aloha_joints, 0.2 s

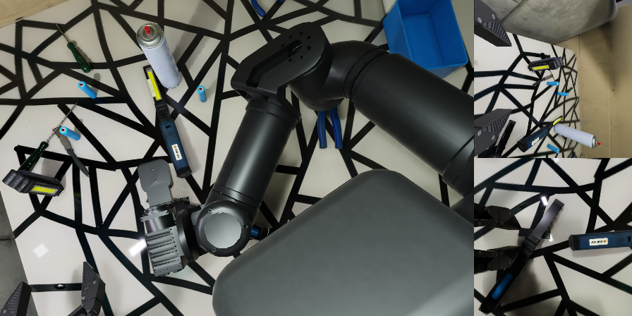R joints -67 -1 108 -115 -146 -51 -88, 196 112 58, 3 -1 -100, -31 -95 0, 32. L joints 63 10 49 -155 29 37 -33, 265 340 167, 78 -23 -59, -28 -96 -1, 108. Camera 153 22 819, 15 -10 -98, -56 -83 0
[1.092, 0.176, 0.861, -2.698, 0.512, 0.641, -0.569, 1.00, -1.162, -0.012, 1.888, -2.014, -2.545, -0.884, -1.528, 0.30]

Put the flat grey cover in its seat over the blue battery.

[1.092, 0.176, 0.861, -2.698, 0.512, 0.641, -0.569, 1.00, -1.107, -0.010, 1.861, -1.987, -2.485, -0.856, -1.566, 0.29]
